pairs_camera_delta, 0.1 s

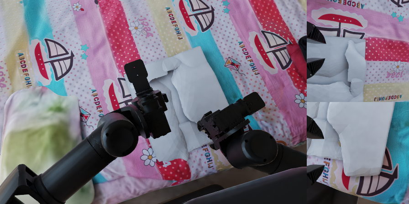R 173 108 858, -5 32 95, 53 81 -25, 49. L -21 -13 833, -9 -18 98, 94 -35 2, 27. Camera 929, 0 -31 -95

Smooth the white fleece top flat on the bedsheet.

R: position x=+6 y=+18 z=-1 rotation rx=-3.2 ry=+1.1 rz=+5.0 grip=+1 | L: position x=+0 y=+0 z=+0 rotation rx=+0.0 ry=+0.1 rz=-0.1 grip=+1
